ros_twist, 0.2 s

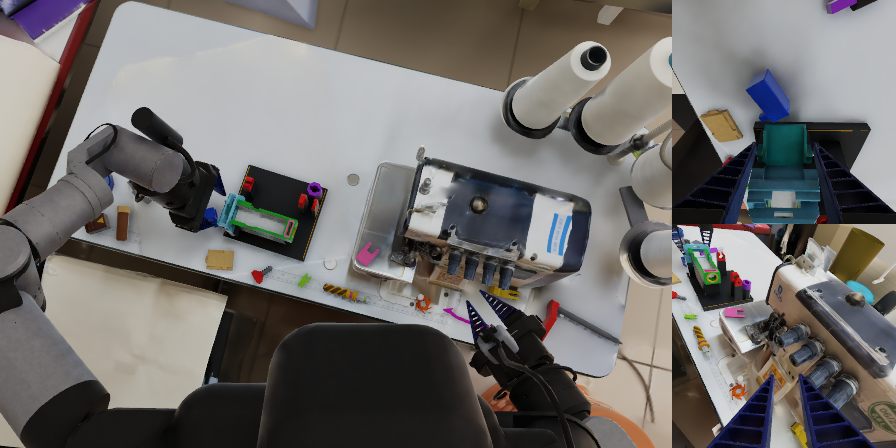R 195 -231 206, 77 41 -49, 60 -74 31, 26. L 378 230 65, -5 -19 -98, 95 -30 1, 59. Camera 145 -1 1159, 18 0 -98, 0 -100 0

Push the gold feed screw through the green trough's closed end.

right_twist: {linear: {x: -0.007, y: 0.036, z: -0.039}, angular: {x: -0.07, y: 0.05, z: 0.07}}
right_gripper: {position: 0.026}
left_twist: {linear: {x: 0.000, y: 0.000, z: 0.000}, angular: {x: 0.00, y: 0.00, z: 0.00}}
left_gripper: {position: 0.060}
